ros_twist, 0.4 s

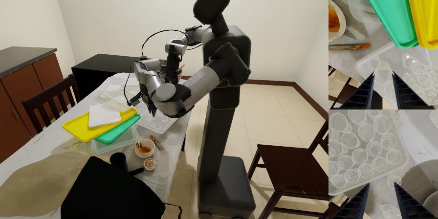R 275 -193 103, 14 14 -98, 69 -72 -1, 56. L 337 133 115, 0 -1 -100, 60 -80 1, 41. Camera 151 946 707, 12 -82 -56, -99 -14 0

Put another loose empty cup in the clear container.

right_twist: {linear: {x: 0.004, y: -0.100, z: -0.020}, angular: {x: -0.04, y: 0.03, z: 0.00}}
right_gripper: {position: 0.057}
left_twist: {linear: {x: 0.068, y: -0.057, z: -0.037}, angular: {x: 0.02, y: -0.01, z: 0.24}}
left_gripper: {position: 0.038}
